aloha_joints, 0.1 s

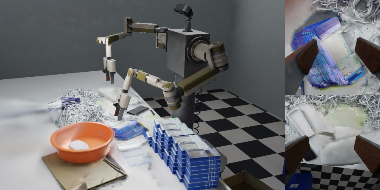R joints -1 36 -98 90 90 35, 440 -368 214, 0 1 -100, 14 -99 -1, 78. L joints 21 85 -87 -52 85 -83, 496 45 98, 30 0 -95, 0 -100 0, 66. Camera 948 1738 883, -32 -88 -34, -94 34 0
[0.370, 1.475, -1.512, -0.908, 1.478, -1.456, 0.78, -0.011, 0.621, -1.708, 1.570, 1.564, 0.612, 0.92]

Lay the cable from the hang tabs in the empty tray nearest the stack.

[0.375, 1.670, -1.312, -0.901, 1.472, -1.451, 0.77, -0.011, 0.621, -1.708, 1.570, 1.564, 0.612, 0.93]
